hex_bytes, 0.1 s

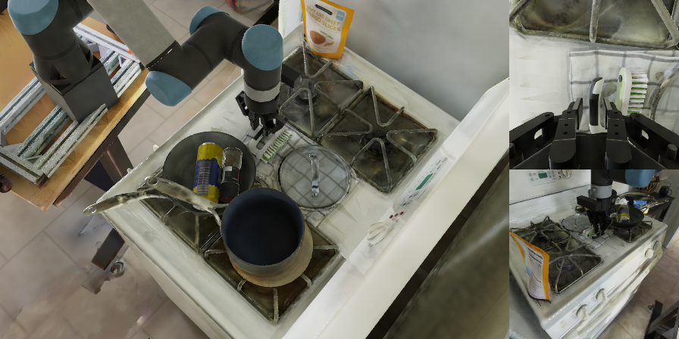R 11 951 599, -1 100 1, 80 1 -60, 25. Camera 1009, 0 89 45, 100 0 0

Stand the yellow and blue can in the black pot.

7A37F66DD80E80A750744
